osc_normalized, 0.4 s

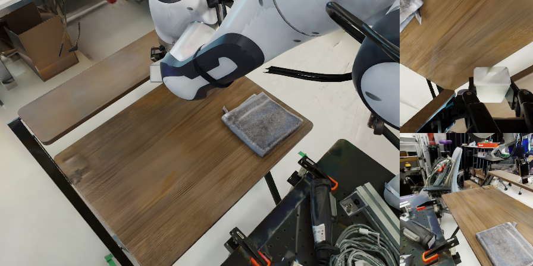R 730 -27 192, 30 -27 -91, 67 75 -1, 38. Camera 228 366 810, 42 -38 -82, -67 -74 0

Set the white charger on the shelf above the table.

[0.246, 0.141, 0.027, 0.002, 0.001, 0.136, 0.99]
